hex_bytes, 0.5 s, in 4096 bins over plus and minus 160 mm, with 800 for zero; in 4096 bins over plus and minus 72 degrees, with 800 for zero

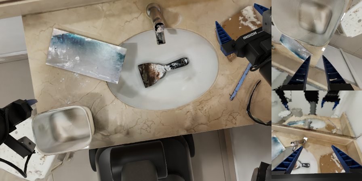R 246 599 168, -34 55 76, 91 -1 41, 101. L -332 698 -61, 16 96 21, -85 24 -46, 40. Camera 831, -2 100 -3, 100 2 0

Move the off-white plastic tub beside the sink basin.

800800800800800800000BB694564C7298F19D59A9
